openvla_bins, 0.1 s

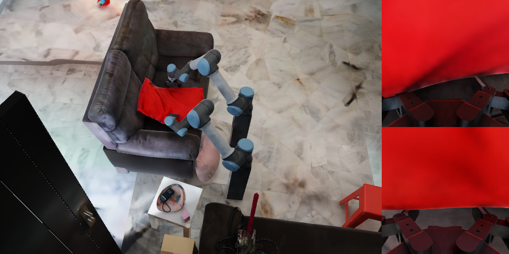R -154 -352 3309, 4 52 85, -100 -4 7, 85. L -124 -12 3127, 17 13 98, 96 19 -19, 85. Camera 3057, 0 -57 -82

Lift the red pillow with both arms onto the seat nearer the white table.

128 124 129 127 129 126 135 128 131 122 128 128 128 135
